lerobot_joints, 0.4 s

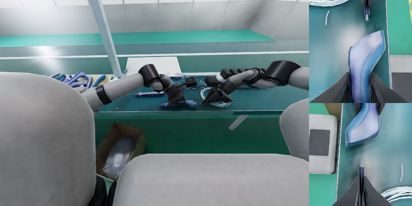R joints -15 94 -11 -137 34 15 -61, 422 -183 30, 1 56 -83, 100 4 4, 5. L joints -43 38 -52 -125 25 52 -41, 429 -75 17, 1 -65 -76, -100 -1 0, 26. Torso joints 440. Base. Camera 65 59 402, 69 2 -72, 1 -100 -2
{"right_j1.pos": -15.0, "right_j2.pos": 94.4, "right_j3.pos": -11.0, "right_j4.pos": -137.1, "right_j5.pos": 33.7, "right_j6.pos": 14.9, "right_j7.pos": -61.0, "right_grip.pos": 5, "left_j1.pos": -43.4, "left_j2.pos": 38.5, "left_j3.pos": -51.8, "left_j4.pos": -125.5, "left_j5.pos": 25.2, "left_j6.pos": 51.7, "left_j7.pos": -40.6, "left_grip.pos": 29, "t1.pos": 440.0, "forward.pos": 0.0, "left.pos": 0.0, "turn_left.pos": 0.0}

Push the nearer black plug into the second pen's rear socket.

{"right_j1.pos": -15.0, "right_j2.pos": 93.5, "right_j3.pos": -11.0, "right_j4.pos": -138.7, "right_j5.pos": 33.6, "right_j6.pos": 17.9, "right_j7.pos": -60.6, "right_grip.pos": 0, "left_j1.pos": -43.4, "left_j2.pos": 38.5, "left_j3.pos": -51.8, "left_j4.pos": -125.5, "left_j5.pos": 25.2, "left_j6.pos": 51.7, "left_j7.pos": -40.6, "left_grip.pos": 0, "t1.pos": 440.0, "forward.pos": 0.0, "left.pos": 0.0, "turn_left.pos": 0.0}
